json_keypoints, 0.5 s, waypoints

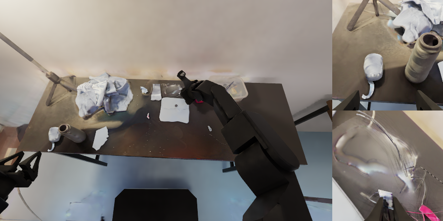R 624 -164 13, 42 41 -81, 71 -70 1, 9. L 308 357 149, 87 1 -50, 1 -100 0, 55. Camera 229 -97 659, 43 2 -90, 1 -100 -2
{"right": {"points": [574.1, -213.0, 110.8, 613.7, -153.5, 13.3, 634.4, -174.0, 13.6]}, "left": {"points": [203.6, 355.9, 209.2, 308.0, 319.6, 149.1, 307.2, 394.7, 149.3]}}

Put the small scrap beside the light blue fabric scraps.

{"right": {"points": [576.4, -201.0, 115.1, 617.1, -142.5, 17.5, 636.7, -162.4, 17.8]}, "left": {"points": [203.6, 355.7, 208.9, 308.0, 319.0, 149.0, 307.1, 394.8, 149.0]}}
